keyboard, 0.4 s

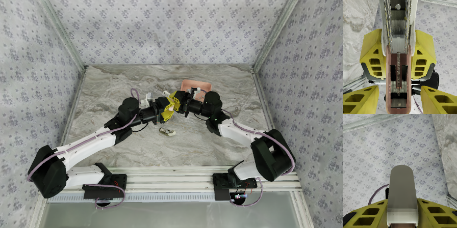R 0 679 471, -93 2 38, -7 97 -22, 27. L 1 665 418, 90 14 41, 5 -97 22, 43. Camera 948, 0 86 50, 100 0 0

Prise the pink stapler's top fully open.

R> w1 x11 L> w1
